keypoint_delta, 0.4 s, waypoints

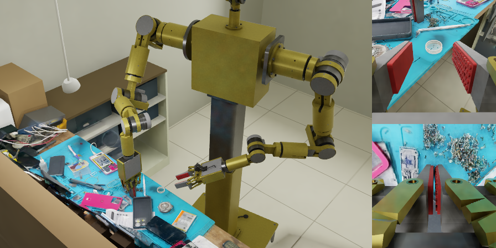R -224 1263 1327, 1 100 0, 69 -1 72, 2. L -29 1218 1354, -90 42 5, 6 1 100, 44. Base. Camera 1283, 0 56 83, 100 0 0

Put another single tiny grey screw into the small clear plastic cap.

R501499501492500493507499509 L500500500500500504500500495 B500500500
